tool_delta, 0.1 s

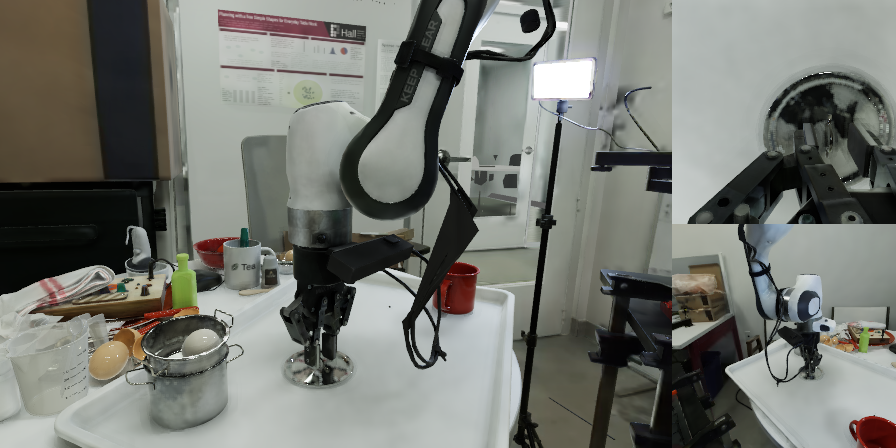R -18 297 530, 1 100 -1, -65 0 -76, 30. Camera 323, 0 20 98, 100 -1 0

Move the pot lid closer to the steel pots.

R496499502500498500501
